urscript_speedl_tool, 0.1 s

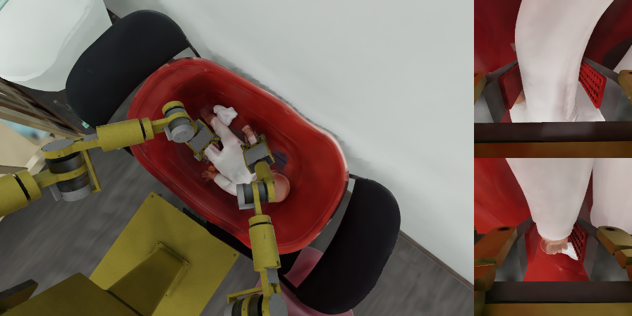R 57 1080 189, -11 80 59, -87 21 -44, 30. L -101 1109 133, 23 94 -24, 67 2 74, 53. Camera 1142, 0 100 10, 100 0 0

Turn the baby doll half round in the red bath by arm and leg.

speedl(in_tool([-0.040, -0.030, -0.098, -0.02, 0.26, 0.14]), a=5) # right
rq_move(255) # right
speedl(in_tool([-0.050, 0.001, -0.132, 0.06, 0.12, 0.07]), a=5) # left
rq_move(217) # left
